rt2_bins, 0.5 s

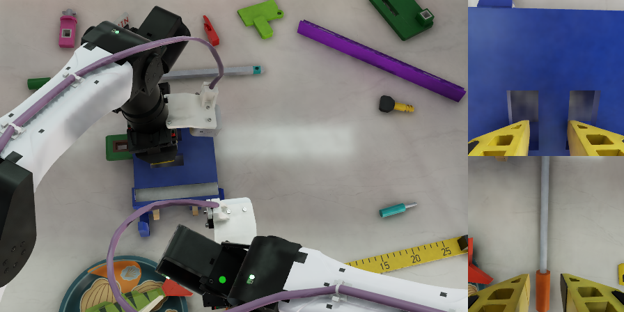R 181 -30 69, 33 7 -94, 13 -99 -2, 21. L 382 69 54, -1 -15 -99, -99 -10 3, 27. Camera 3 2 859, 40 -5 -91, -3 -100 4

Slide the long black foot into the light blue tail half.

0 128 129 128 128 128 128 195 133 131 139 130 124 130 182
